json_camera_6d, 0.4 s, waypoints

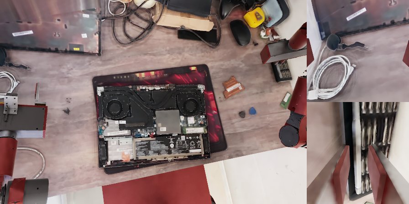R 477 -159 796, 23 14 96, 96 -19 -20, 18. L -376 -42 575, -21 -81 54, 89 7 45, 92. Camera 686, 17 -21 -96
{"right": {"position": [0.477, -0.159, 0.796], "rotation": [-0.152, -0.971, 0.182, 0.961, -0.189, -0.203], "gripper": 0.018}, "left": {"position": [-0.376, -0.042, 0.575], "rotation": [0.403, -0.576, -0.712, 0.892, 0.072, 0.446], "gripper": 0.092}}

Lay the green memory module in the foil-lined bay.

{"right": {"position": [0.478, -0.160, 0.790], "rotation": [-0.149, -0.972, 0.182, 0.961, -0.186, -0.205], "gripper": 0.018}, "left": {"position": [-0.376, -0.042, 0.575], "rotation": [0.403, -0.576, -0.712, 0.892, 0.072, 0.446], "gripper": 0.091}}
